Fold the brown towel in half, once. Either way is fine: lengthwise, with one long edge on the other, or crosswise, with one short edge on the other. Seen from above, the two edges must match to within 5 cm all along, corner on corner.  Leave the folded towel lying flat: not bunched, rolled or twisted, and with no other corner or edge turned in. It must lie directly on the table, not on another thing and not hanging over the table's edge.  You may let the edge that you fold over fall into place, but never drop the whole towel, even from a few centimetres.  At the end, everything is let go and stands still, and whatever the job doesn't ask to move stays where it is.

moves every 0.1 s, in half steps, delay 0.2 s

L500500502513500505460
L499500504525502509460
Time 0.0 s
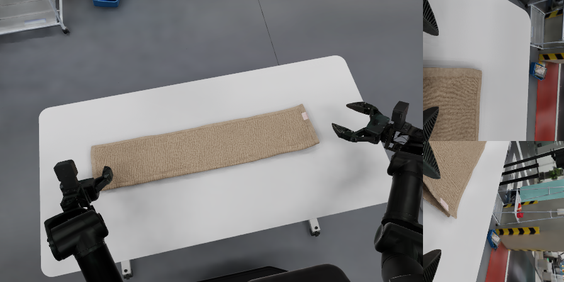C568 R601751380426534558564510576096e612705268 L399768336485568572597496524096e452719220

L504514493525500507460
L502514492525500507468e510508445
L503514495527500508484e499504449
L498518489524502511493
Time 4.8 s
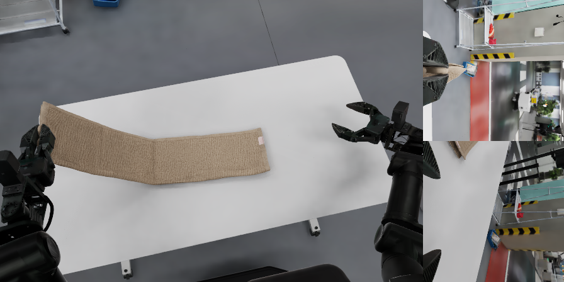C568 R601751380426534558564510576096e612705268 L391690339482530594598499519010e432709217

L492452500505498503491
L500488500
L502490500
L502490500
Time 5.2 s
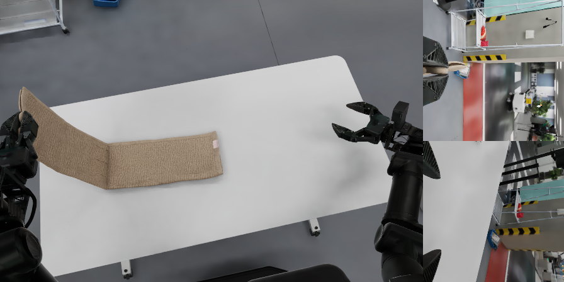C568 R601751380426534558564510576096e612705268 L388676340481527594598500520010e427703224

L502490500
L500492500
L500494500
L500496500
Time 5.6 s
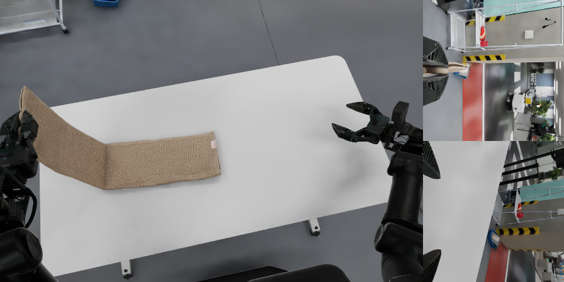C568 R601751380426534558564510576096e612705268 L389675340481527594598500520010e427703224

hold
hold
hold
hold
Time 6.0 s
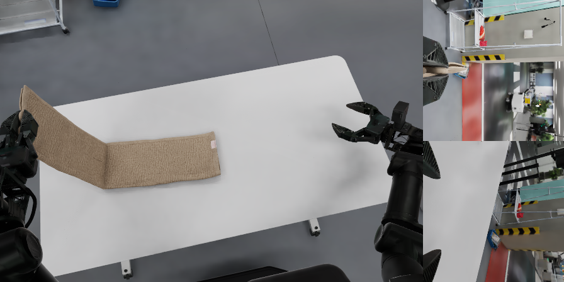C568 R601751380426534558564510576096e612705268 L389675340481527594598500520010e427703224

hold
hold
L528496502500502508491
L556492504499502516491
L574500506496504520491
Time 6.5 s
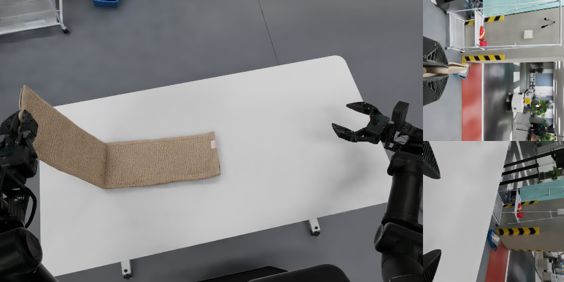C568 R601751380426534558564510576096e612705268 L389674340480526595598501520010e427704224

L576502506496504520491
L574506506496504520491
L576508506494506519491e499500494
L574510506494504519491e497498495
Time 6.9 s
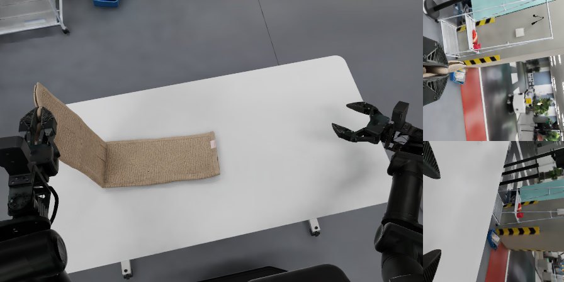C568 R601751380426534558564510576096e612705268 L402672340478524594597515519010e429705224

L573510503495504522491
L577516504496506520491
L575518504494504519491
L574520506494504519491
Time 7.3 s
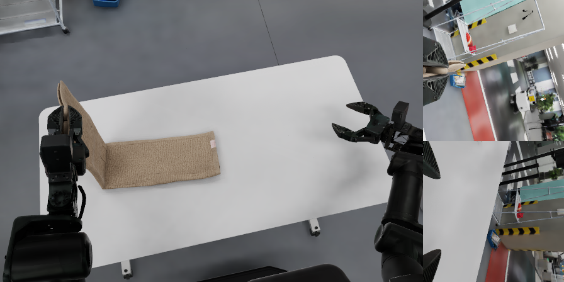C568 R601751380426534558564510576096e612705268 L416672341476523594594529517010e429705224

L576516506496506520491
L574522506496506520491
L573524505495504522491
L573526505495504522491
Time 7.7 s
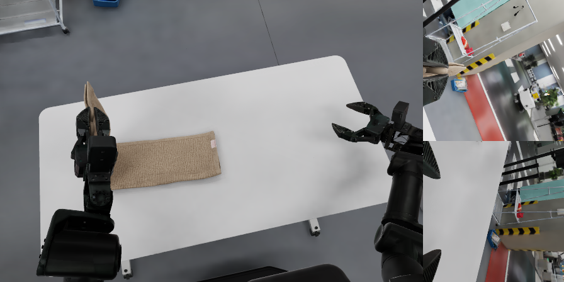C568 R601751380426534558564510576096e612705268 L430675342475522594590542514010e430706226

L574528506496506520491
L571532505496506520491e497492516
L571534503496504520491e498492518
L565536503495504522491
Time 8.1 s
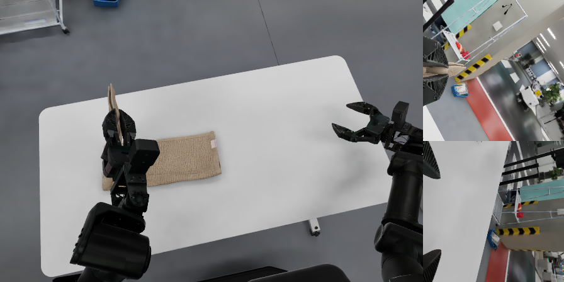C568 R601751380426534558564510576096e612705268 L444680343473520594583555511010e431705229

L566538506495506522491
L564542505496504520491
L564544505496504520491
L567546504496504520491
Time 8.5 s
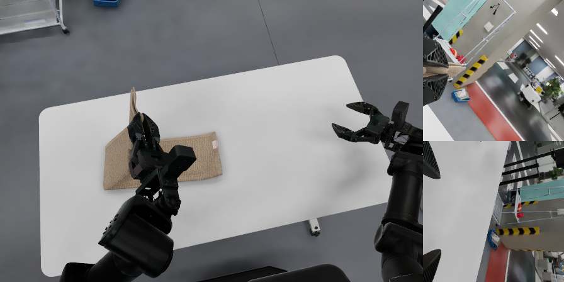C568 R601751380426534558564510576096e612705268 L456686344472518594574567509010e432704233

L562548505496502520491
L560550507495502522491
L556550506495500522491
L554552505496500520491
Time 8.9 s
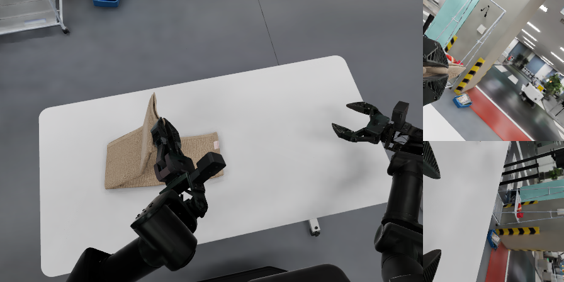C568 R601751380426534558564510576096e612705268 L468694345471515594564576508010e436704238

L554552507496502520491
L552556505496502518491
L550558504497502516491
L548560504498500512491
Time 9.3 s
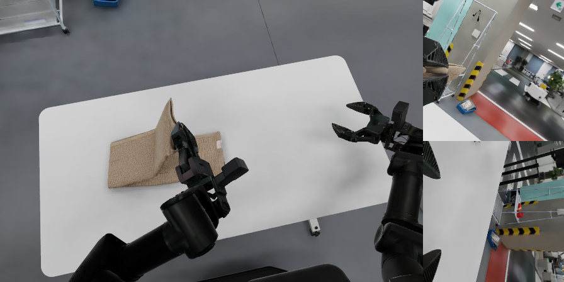C568 R601751380426534558564510576096e612705268 L478704346469512594553585507010e441704244

L546562504496500507491
L543566501
L539568500
L535572499
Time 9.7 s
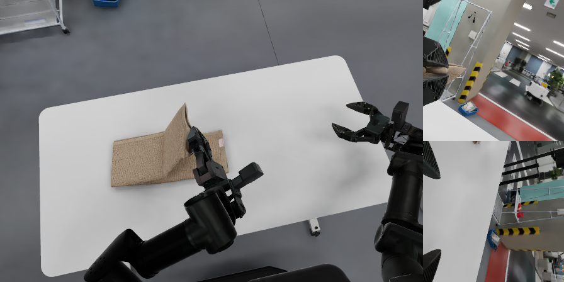C568 R601751380426534558564510576096e612705268 L487714347468511594547588506010e448706246

L533572499
L519548496
L515542495
L513544499
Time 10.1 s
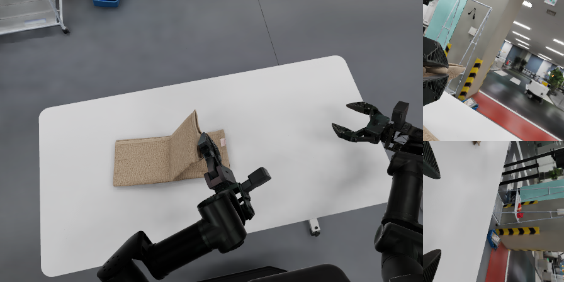C568 R601751380426534558564510576096e612705268 L494726348468511594547588505010e453709245

L513552497
L507534495
L505530495
L505528497
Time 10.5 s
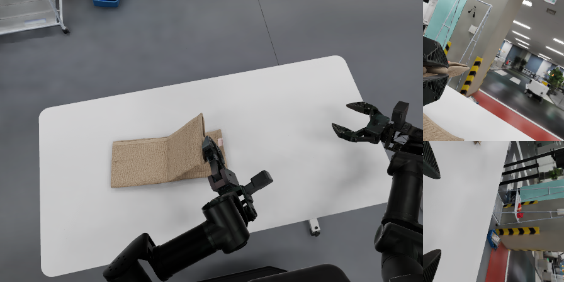C568 R601751380426534558564510576096e612705268 L496733348468511594547588506010e455710244

L505530495
L505526497
L505524497
L503524497
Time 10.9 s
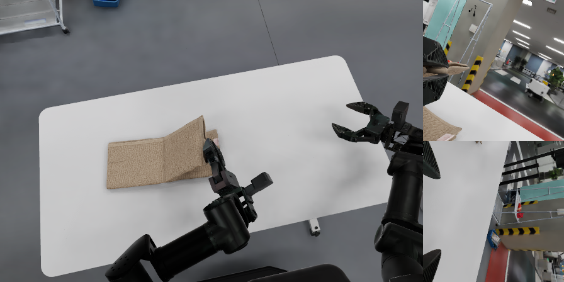C568 R601751380426534558564510576096e612705268 L497737348468511594547588506010e456711244

L505524495
L505524495
L503518495
L501512496
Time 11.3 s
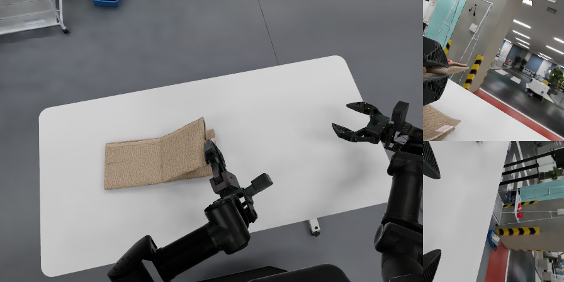C568 R601751380426534558564510576096e612705268 L497740348468511594547588506010e457711244

L501508496
L501506496
L501506496
L501508496
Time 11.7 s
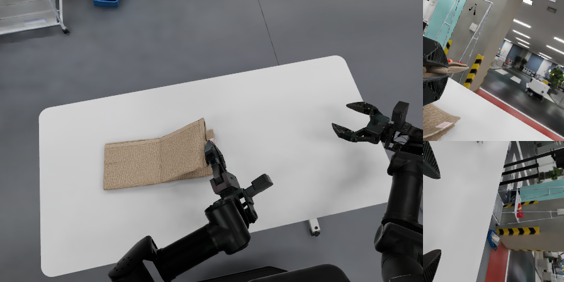C568 R601751380426534558564510576096e612705268 L497741348468511594547588505010e457711243

L500506498
L500504498
hold
hold
L504496501500500500540
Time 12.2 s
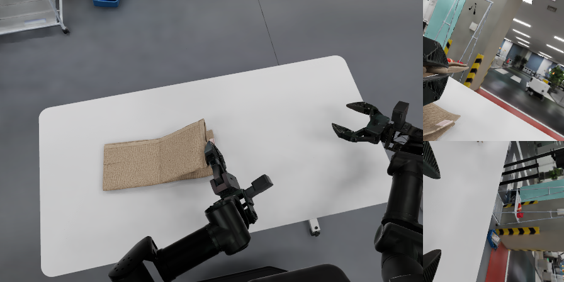C568 R601751380426534558564510576096e612705268 L497742348468512594547588505010e457711243

L508492500500500500540
L526470483501500496540
L542450468502500492540
L539448459498500479540
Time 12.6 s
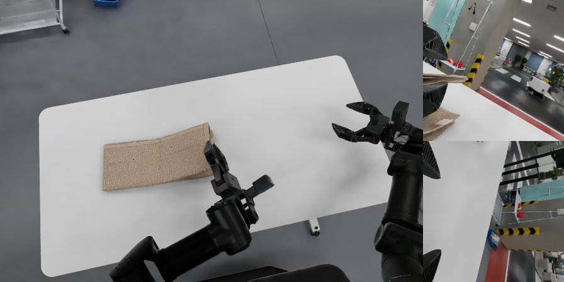C568 R601751380426534558564510576096e612705268 L498741347468512594546589505039e458712243

L519454457496498469540
L502456462497496465526
L494462462497496467514
L489464463497496467505
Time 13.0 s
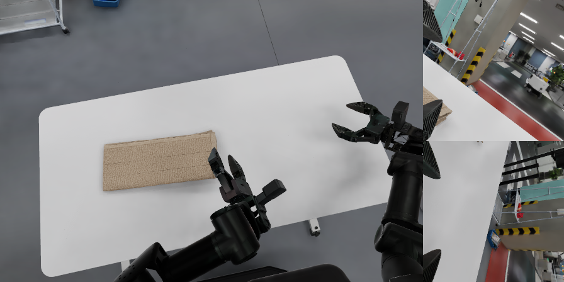C568 R601751380426534558564510576096e612705268 L505731339470518594560580503087e460715238

L489466463497496467500e508520451
L487468465497494467500e513520450
L491470463495496464500
L491466463495496466500
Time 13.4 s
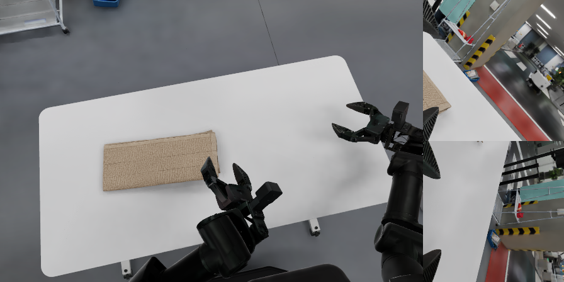C568 R601751380426534558564510576096e612705268 L504724331473528592577564503096e461718230

L489464465497494467500
L494478480498496479500
L493494492499498494500
hold
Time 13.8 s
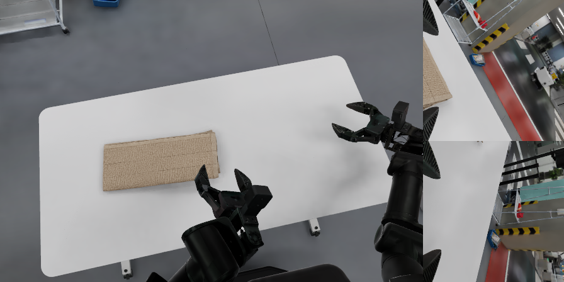C568 R601751380426534558564510576096e612705268 L503718324478536591589546503096e464721222

hold
hold
hold
hold
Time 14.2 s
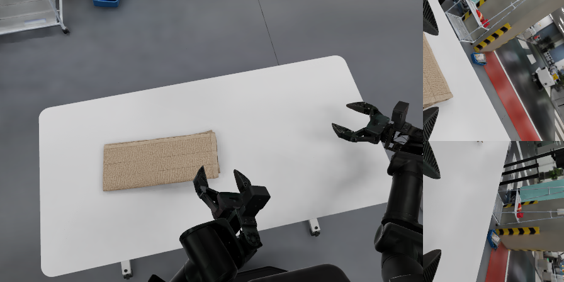C568 R601751380426534558564510576096e612705268 L502718324478536591589545504096e465722221

hold
hold
hold
hold
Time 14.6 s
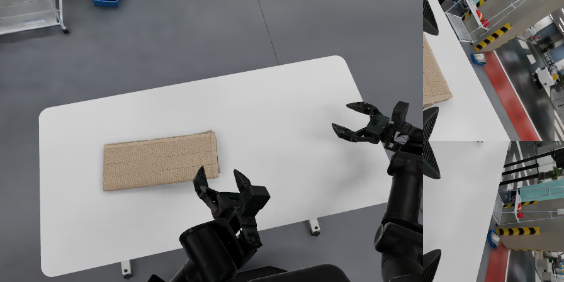C568 R601751380426534558564510576096e612705268 L502718324478536591590544504096e465722221

hold
hold
hold
hold
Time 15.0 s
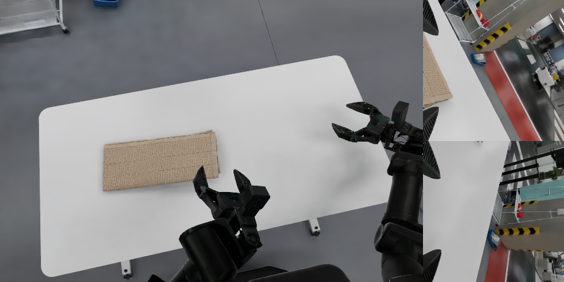C568 R601751380426534558564510576096e612705268 L502718324478536591590544504096e465722220

hold
hold
hold
hold
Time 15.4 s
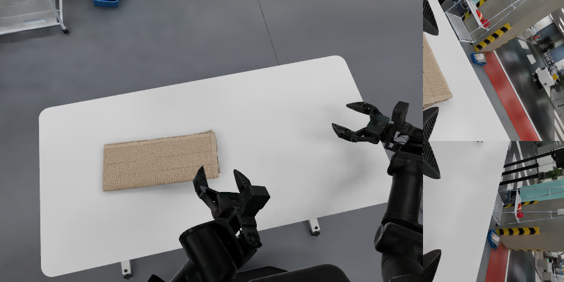C568 R601751380426534558564510576096e612705268 L502718324478536591590544504096e465722220

done
